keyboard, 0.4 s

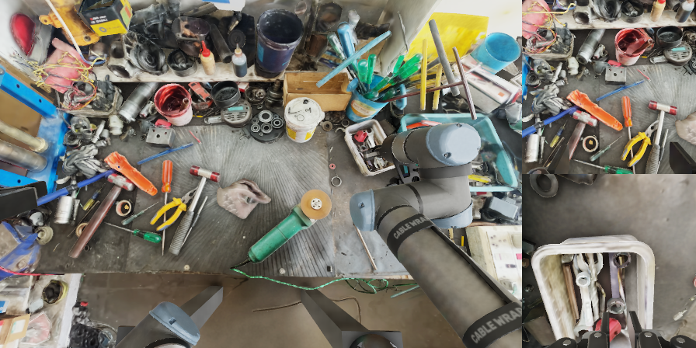R 330 706 277, -3 94 33, -96 6 -26, 20. L -371 367 88, 2 87 49, 100 -1 -2, 88. Camera 795, -1 96 28, 100 1 0

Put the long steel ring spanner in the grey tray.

R> d7 w1 q1
